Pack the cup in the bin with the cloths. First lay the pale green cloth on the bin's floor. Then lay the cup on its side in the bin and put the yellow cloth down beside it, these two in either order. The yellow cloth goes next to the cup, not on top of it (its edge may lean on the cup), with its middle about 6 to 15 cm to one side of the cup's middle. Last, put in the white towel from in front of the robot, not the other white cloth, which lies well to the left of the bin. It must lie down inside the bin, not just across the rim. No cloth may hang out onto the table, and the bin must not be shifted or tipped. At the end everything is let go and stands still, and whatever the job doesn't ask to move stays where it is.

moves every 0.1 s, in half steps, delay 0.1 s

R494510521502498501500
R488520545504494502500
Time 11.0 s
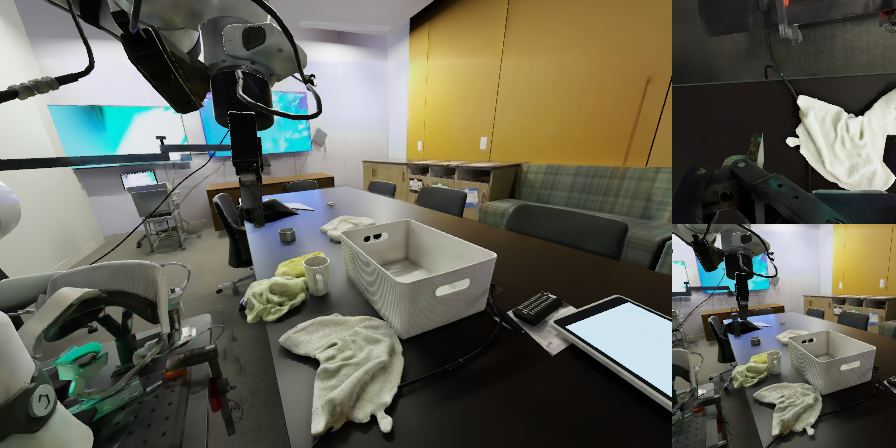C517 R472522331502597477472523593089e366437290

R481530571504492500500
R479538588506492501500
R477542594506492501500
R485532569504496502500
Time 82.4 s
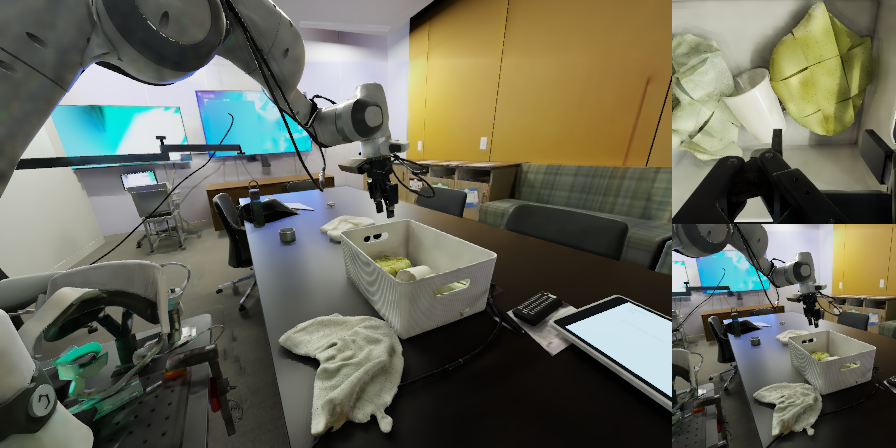C517 R535553431514599505468500595062e446463342

hold
R492502480499498502527
R483502460498498504527
R469500433498498504525
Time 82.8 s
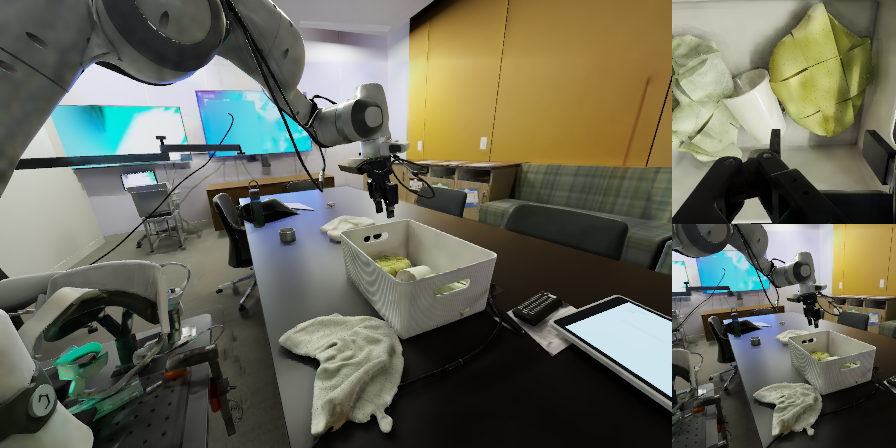C517 R535553430514599505468500595069e445462341

R460494412498498504515
R451490403498496504506
R445486397497496505500
R439488395497494505500
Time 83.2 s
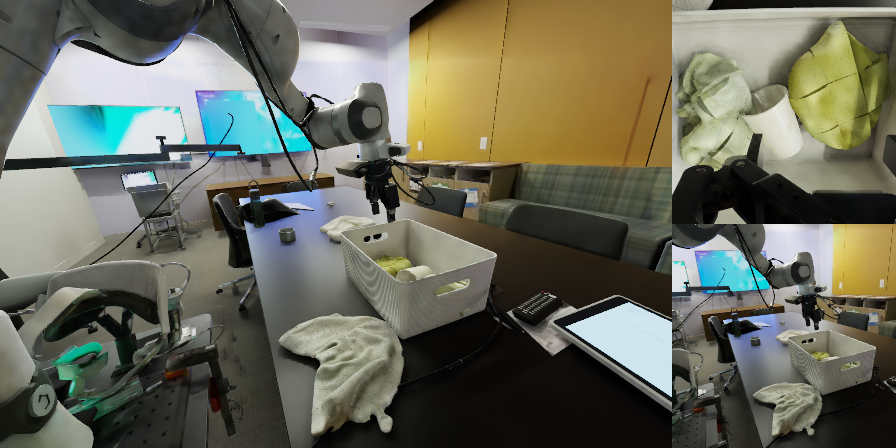C517 R532554421512599504469500595089e442456336

R438488396498494504500
R438490396500494504500
R438492398500494504500
R439492399498494504500
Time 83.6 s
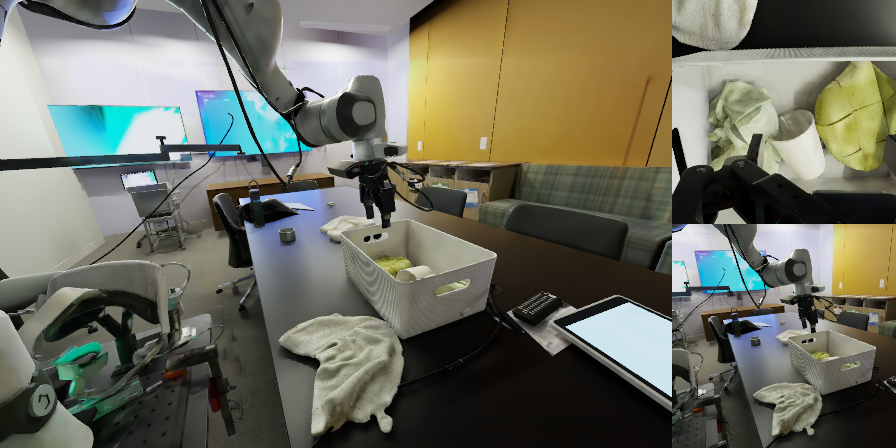C517 R526554407510599503469500595089e437448329

R440492402498494504500
R440490402498494504500
R443490405500494504500
R444494404500494504500
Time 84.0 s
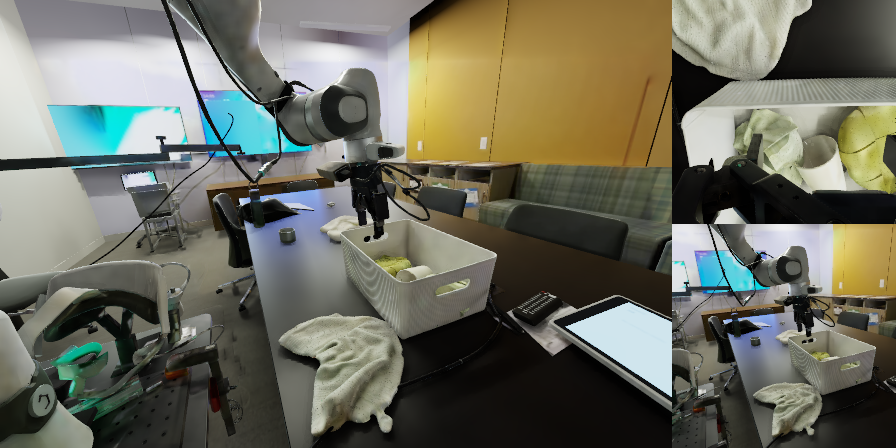C517 R519554393507600502469500595089e430441322

R445496402499494502500
R448498404499494502500
R447506406499494502500
R446510407499494502500
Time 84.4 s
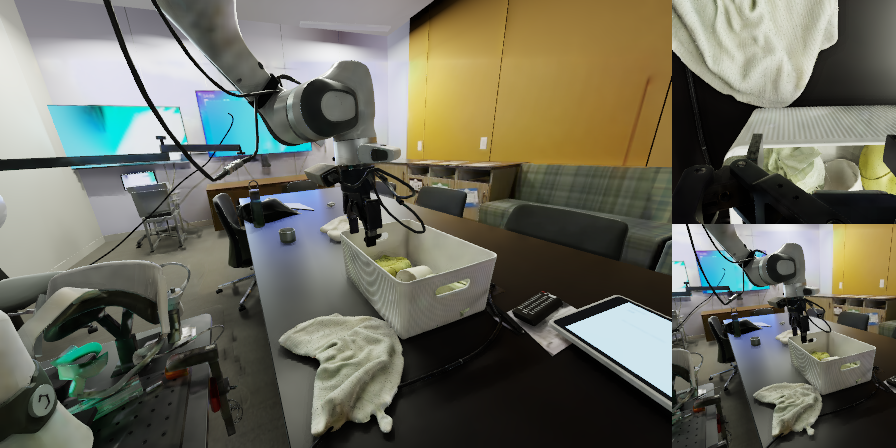C517 R512555380505600501468500595089e423437315

R449514411499494502500
R454522418499494502500
R461526428499494502500
R468528441499494502500
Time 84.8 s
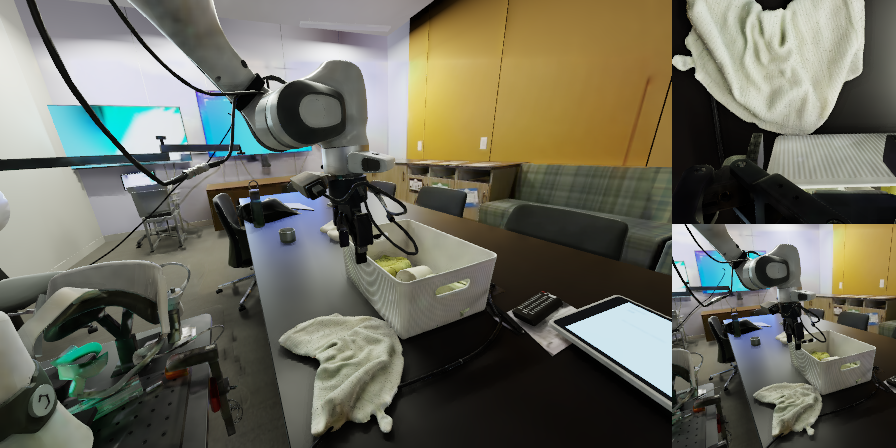C517 R506558367503600501468500595089e418434311

R473524452501494503500
R479518462501494503500
R485514472
R490512479
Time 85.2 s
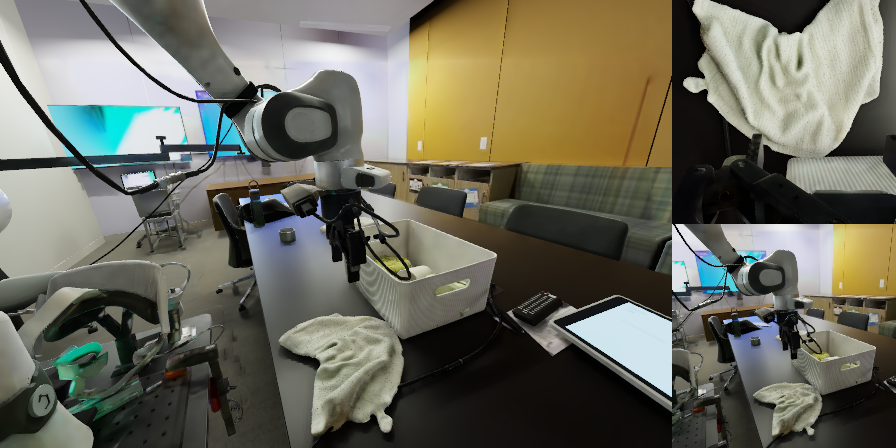C517 R502563361501600500468500595089e416433309

R494510486
R496510487
R496510487
R497512487
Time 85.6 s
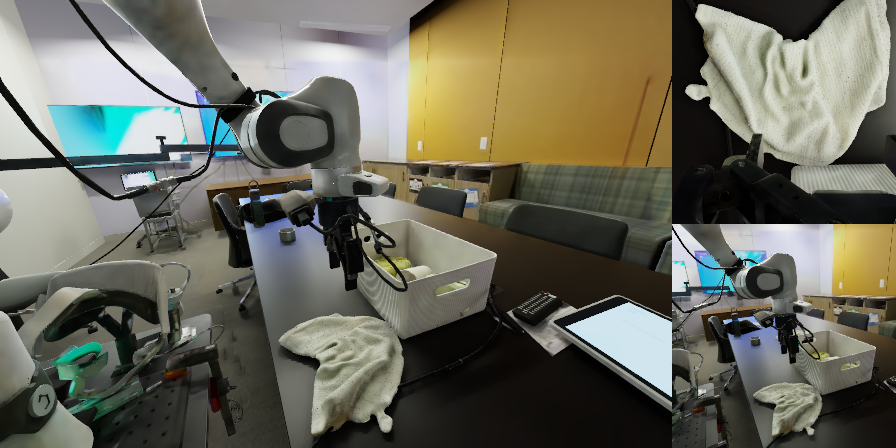C517 R500566359501600500467500595089e416433309

R497510487
R500506491
R503502495
R504498497
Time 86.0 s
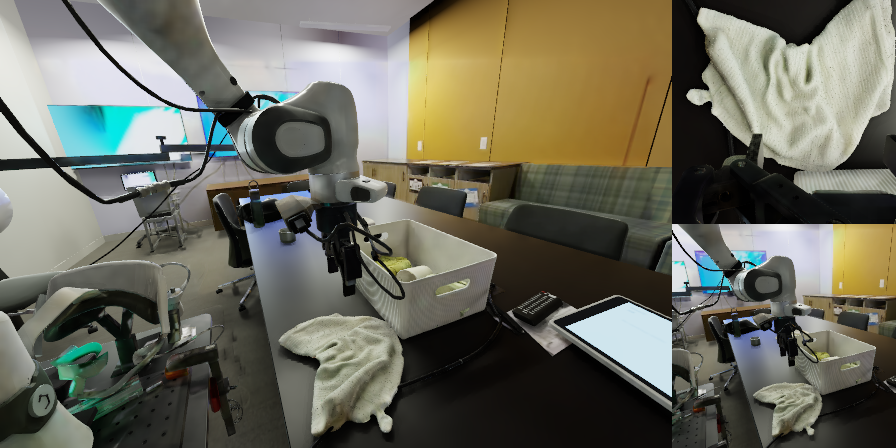C517 R500568357501600500468500595089e416433309

R504498497
R504498497
R504498497
R504498497
hold
